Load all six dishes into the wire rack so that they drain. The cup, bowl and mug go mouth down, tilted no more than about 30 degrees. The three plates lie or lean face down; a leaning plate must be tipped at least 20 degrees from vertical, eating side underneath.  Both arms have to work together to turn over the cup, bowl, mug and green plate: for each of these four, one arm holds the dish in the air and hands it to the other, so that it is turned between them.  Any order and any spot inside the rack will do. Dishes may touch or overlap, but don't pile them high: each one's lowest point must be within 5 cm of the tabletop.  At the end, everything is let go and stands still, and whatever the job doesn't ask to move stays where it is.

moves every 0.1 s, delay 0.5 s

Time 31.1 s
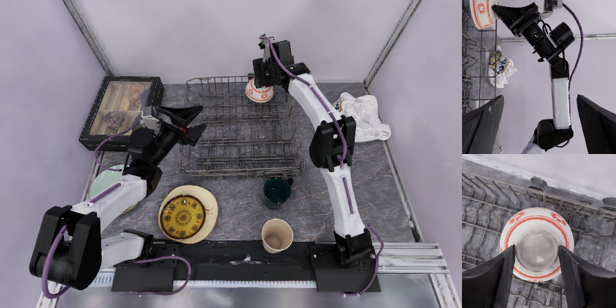C560 R524680432472561574595505532051 L473648366553499585502400498084

R503519497
R503520495498499498490
R503510495498499498522
R503503497499499498522
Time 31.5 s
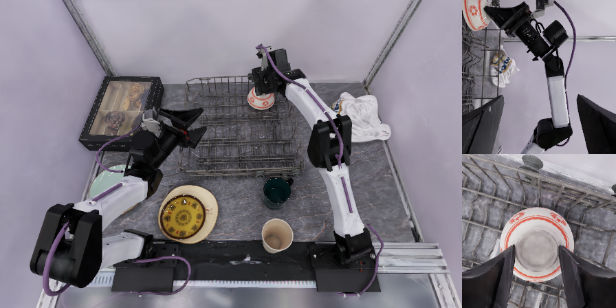C560 R525690431475566571595501532051 L473650366553500585501400500084

R503502496499499499521
R504504494497499498500
R504506492496499498500
R505508490495499497500
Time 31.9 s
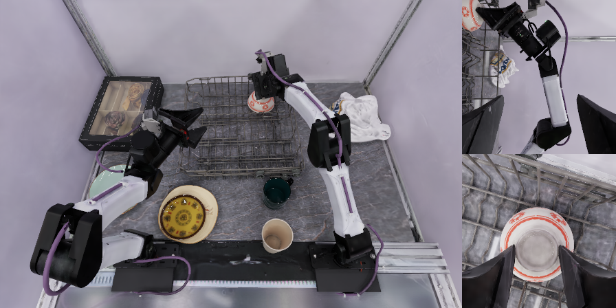C560 R525695431476566571595501532051 L473650366553500585501400499084

R504508490495499497500
R504508491495500498500
R504506492496500498500
R504502490497500499500
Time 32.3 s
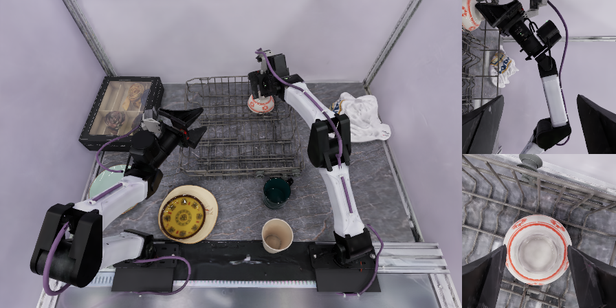C560 R525693433475563573595501532072 L473650366553500585501400500084

R505497489
R504490490
R502482497503500501500
R501479500505500502500
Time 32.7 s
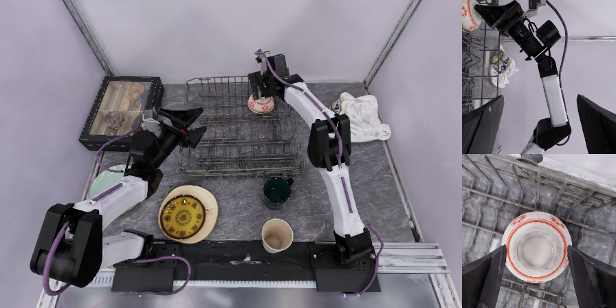C560 R525694432475565572595500532072 L473650366553500585501400500084

R501481500504500502500
R502485498504501502500
R502483499504501502500
R501484501504501502500
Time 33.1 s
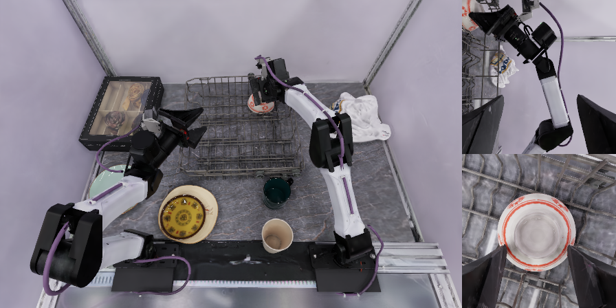C560 R527698427477570568595500533072 L473650366553500585501400500084

R500483505505501502500
R499485507505501502500
R499488507505501502500
R499488507505501502500
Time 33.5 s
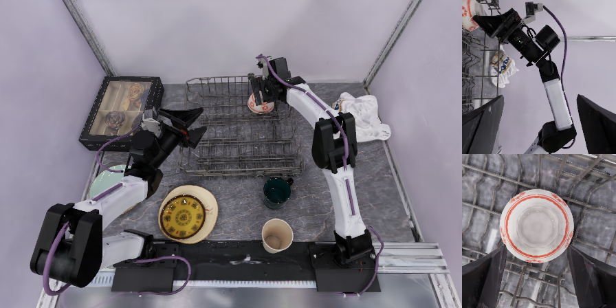C560 R528696424477570567594500533072 L473650366553500585501400500084

R499488507505501502500
R499488506504501502500
R500490505503501502500
R500494503
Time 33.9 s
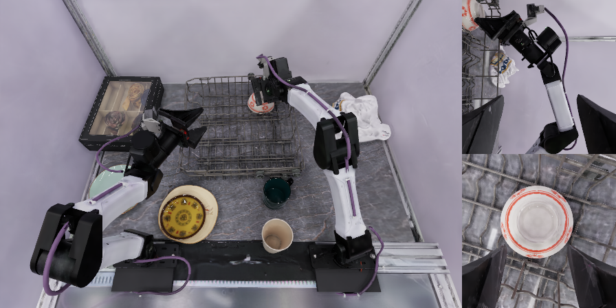C560 R528695424477570568594500533072 L473650366553500585501400500084

R501498502
hold
hold
hold
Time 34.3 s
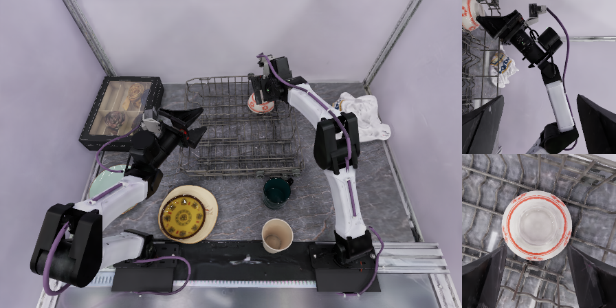C560 R528693425476568570594500533072 L473650366553500585501400500084

R499499493499500499500
R499498487498499499500
R500496473495499497491
R499493462493498496491
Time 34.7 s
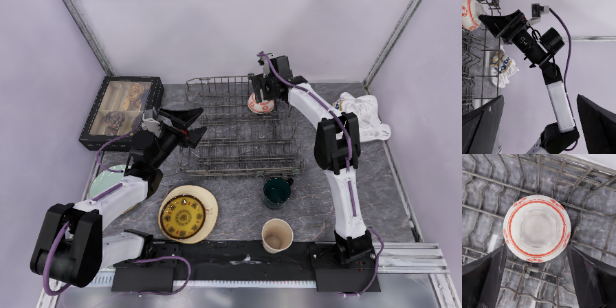C560 R527692426476567571595500533072 L473650366553500585501400500084

R497494466493498496493
R495496460492498495495
R497502455490498495500
R500508447487498493500
R501507444487498493495
R501503445488498493495
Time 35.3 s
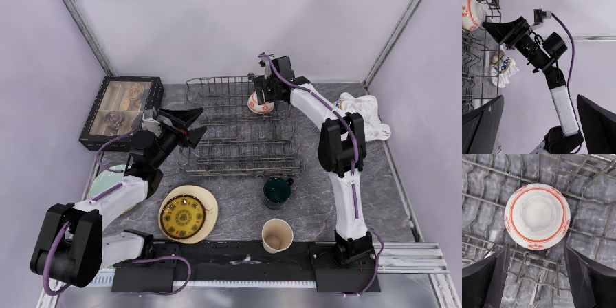C560 R528688419477569569594499533064 L473650366553500585501400500084

R501504444488498493500
R502504444488498493495
R503506443488498493495
R504508443487498493500
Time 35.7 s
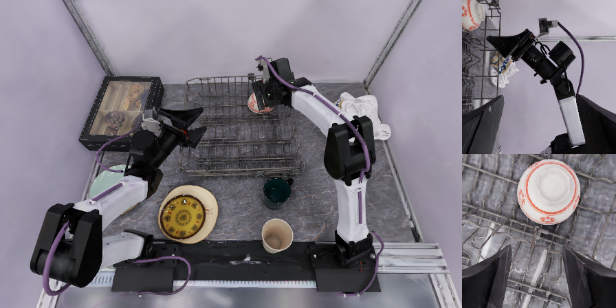C560 R527685407478573564593497536059 L473650366553500585501400500084

R505508443488498493495
R505508443488498493495
R505509442488498493500
R505509443489498493495
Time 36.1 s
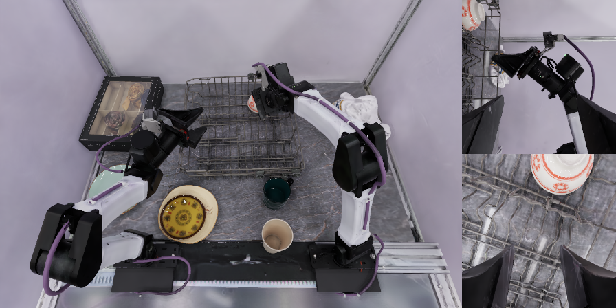C560 R526681393479578559592496539051 L473650366553500585501400500084

R506509443489498493495
R507510443489498493500
R508509443490498493500
R508509443490498492500
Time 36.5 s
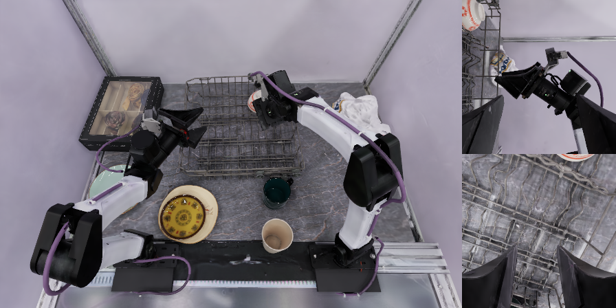C560 R526679378480582554591495541046 L473650366553500585501400500084

R509510444490498492500
R509510444490498492500
R510511444490498492500
R511511444490498492500
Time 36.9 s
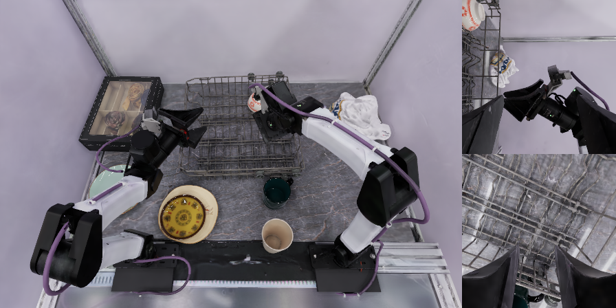C560 R526676363480585549589495545042 L473650366553500585501400500084

R512511444490498492500
R513511444490498492500
R514511445489498492500
R514511445489497492500
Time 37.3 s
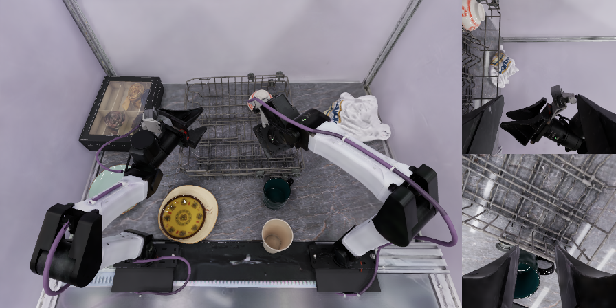C560 R526674350480586547588495548042 L473650366553500585501400500084

R515511445489497492500
R516512445489497492500
R517511444490497492500
R517511445490496493500
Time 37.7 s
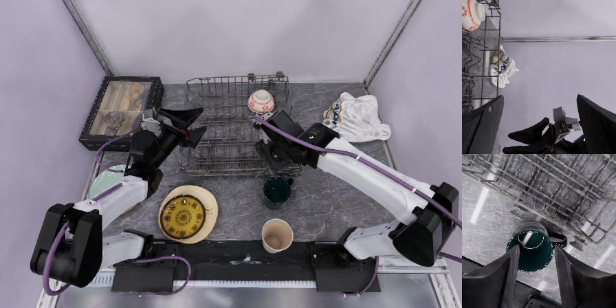C560 R527672335478588543585496552042 L473650366553500585501400500084

R517511449490497493500
R517512462491498492500
R516513468491499491500
R514514471491499491500
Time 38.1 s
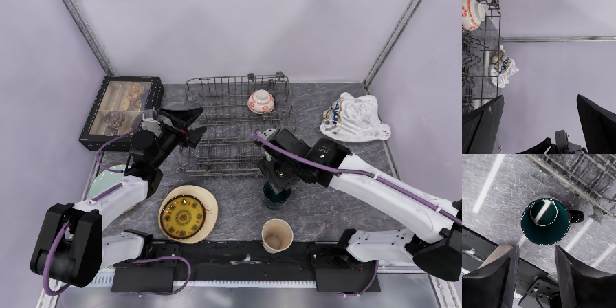C560 R528670318475589537582499557042 L473650366553500585501400500084

R513514471492498491500
R513513474492498492500
R513513478493499492500
R513513482493499491500
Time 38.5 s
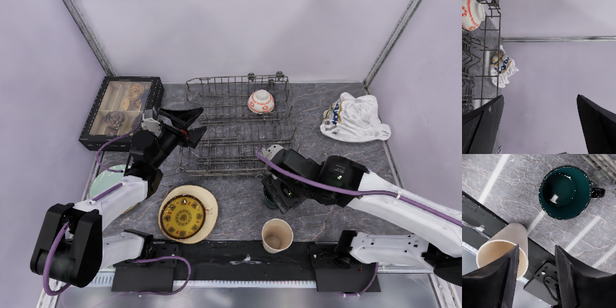C560 R529669307471590534579502561042 L473650366553500585501400500084

R511514482494499491500
R511514483494499491500
R511513483494498491500
R512512485494499491500
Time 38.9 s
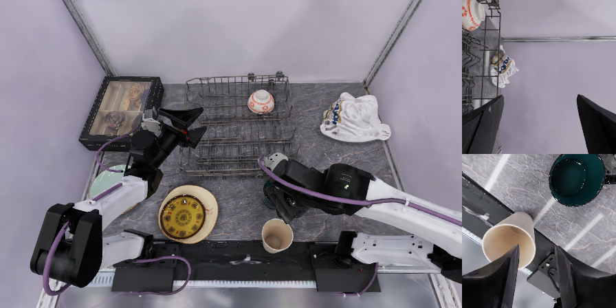C560 R530669301470590531578504563042 L473650366553500585501400500084

R511513487495499491500
R510513490495499491500
R510513492495499491500
R510514494495500490500
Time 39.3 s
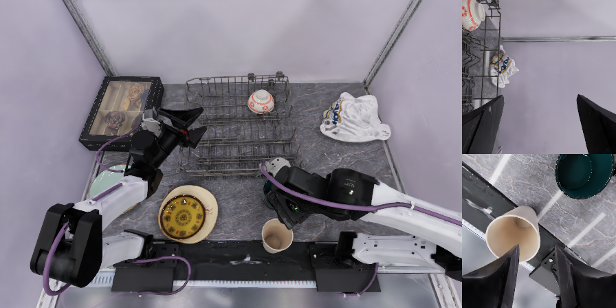C560 R531669297469591529577506564042 L473650366553500585501400500084

R510514494495500490500
R510514494495500490500
R508513494496499491500
R505509496497499494500
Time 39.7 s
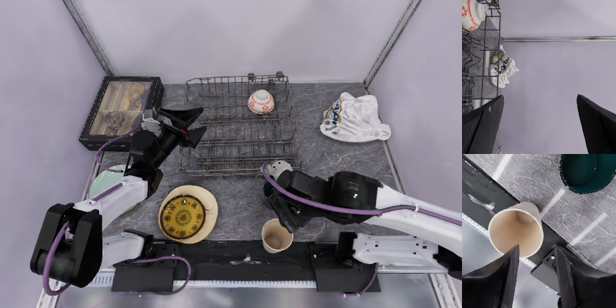C560 R531668295468591528576507564042 L473650366553500585501400500084

R503505497498499497500
hold
hold
hold
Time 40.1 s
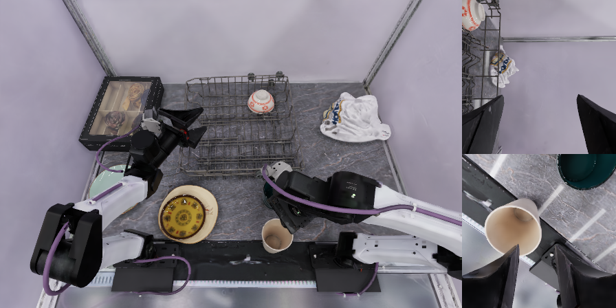C560 R533670294473593526577504564042 L473650366553500585501400500084

hold
hold
R500505501
R500510500
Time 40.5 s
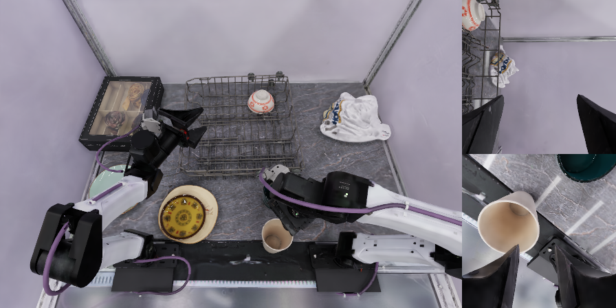C560 R534672293476594524577503564042 L473650366553500585501400500084

R500520500
R497526501
R495528502502500504487
R491527502503500505487
R488523503503500506483
R488520504503500506491
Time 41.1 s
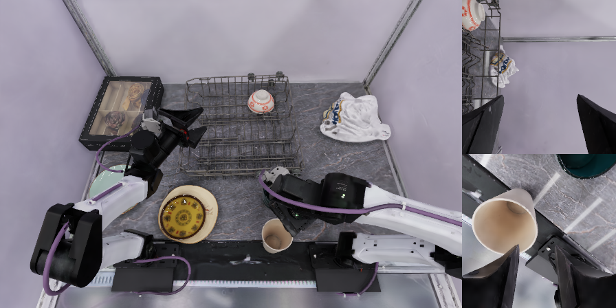C560 R536676293479595523577501564042 L473650366553500585501400500084

R489513505503501506494
R489508506503501506500
R490501505503501506479
R492499505503501505479
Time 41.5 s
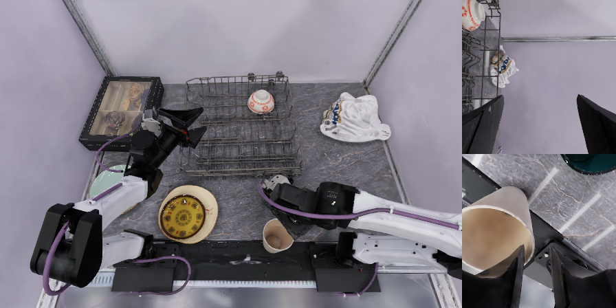C560 R537686292481596522576501565027 L473650366553500585501400500084

R494497504502501504488
R496497504502501503495
R496498504502501503495
R496497504502501503495
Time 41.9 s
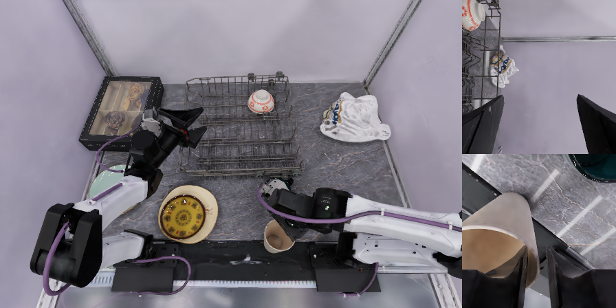C560 R536691292479595522576502565013 L473650366553500585501400500084

R496497504502501503495
R496498504502501502495
R497498503
R498498502
